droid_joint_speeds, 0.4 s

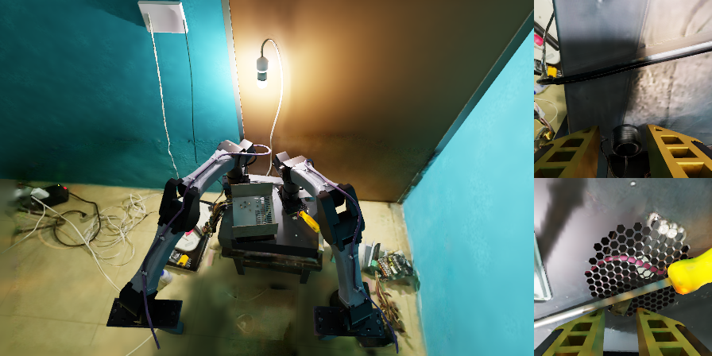R joints 25 129 100 -63 -1 96, 377 -129 13, -5 -1 -100, -94 -34 5, 23. L joints -29 149 136 -79 5 -34, 419 62 13, -8 -6 -99, 9 -99 5, 35. Camera -128 -43 961, 56 0 -83, 3 -100 2

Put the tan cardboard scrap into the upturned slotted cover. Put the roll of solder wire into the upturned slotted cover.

[0.00, 0.00, 0.00, 0.00, 0.01, 0.00, 0.86, 0.00, 0.00, 0.00, 0.00, 0.00, 0.00, 0.73]
